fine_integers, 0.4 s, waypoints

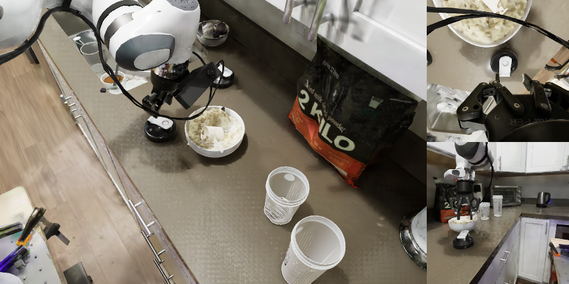R 551 137 117, -9 25 -96, -93 -37 -1, 55. Camera 308 -428 728, 37 50 -78, 81 -59 1
55116,13711,11669,-24593,16564,3302,5462

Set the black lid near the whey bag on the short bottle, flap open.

54978,15632,4936,-24576,16693,3411,5439
